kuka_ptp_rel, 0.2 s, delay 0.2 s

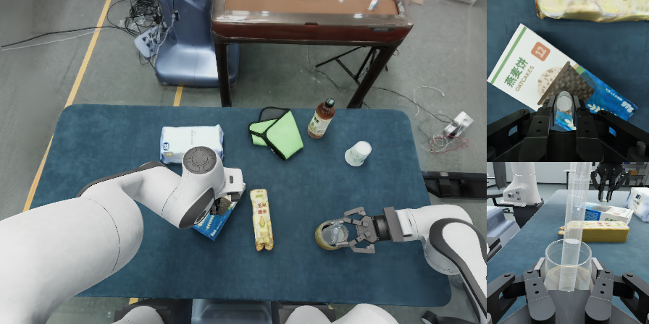R joints 49 -84 -111 -136 -30 97 -153, 278 -349 90, -8 94 -34, 100 9 1, 52. L joints 2 4 -31 -149 4 152 8, 385 31 94, 0 0 -100, -100 -8 0, 19. Camera 174 -60 918, 38 0 -92, 0 -100 0

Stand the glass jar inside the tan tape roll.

R: GRIP(85.0)
L: PTP_REL {A1 -0.04, A2 -0.02, A3 0.01, A4 0.07, A5 0.19, A6 -0.09, A7 -0.12}
L: GRIP(50.7)
